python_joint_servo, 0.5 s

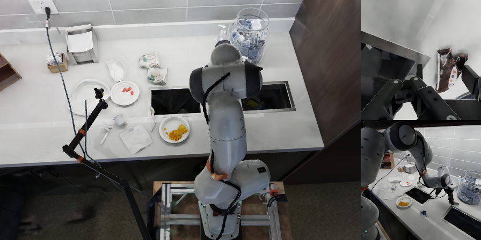R joints 16 36 -23 -115 -15 160 73, 638 -119 25, 15 -33 -93, 88 48 -2, 57. Camera -231 168 1257, 45 0 -89, 1 -100 0
arm.servo_j([0.272, 0.629, -0.408, -2.011, -0.267, 2.793, 1.270])
arm.gripper.move(0.057)

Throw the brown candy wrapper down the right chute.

arm.servo_j([0.247, 0.669, -0.393, -1.972, -0.263, 2.821, 1.255])
arm.gripper.move(0.053)
